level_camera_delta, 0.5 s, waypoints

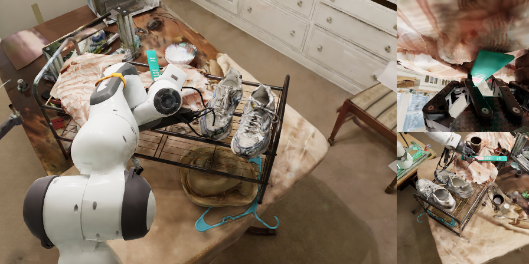R -134 887 895, -16 62 76, -97 4 -24, 33. Camera 1245, 0 78 62, 100 0 0

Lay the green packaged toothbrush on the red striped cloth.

R499500494500500500467
